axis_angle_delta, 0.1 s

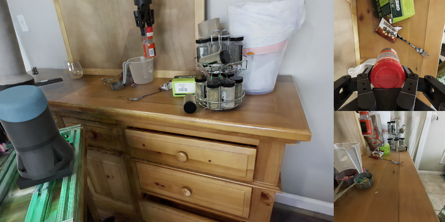R 442 332 255, -1 0 -100, -67 -74 1, 49. Camera 221 -595 346, 25 85 -45, 94 -33 -10

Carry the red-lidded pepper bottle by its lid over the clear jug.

position: 0.0 5.5 2.0; rotation: -0.24 -0.13 0.96 0.1; gripper: 0.9
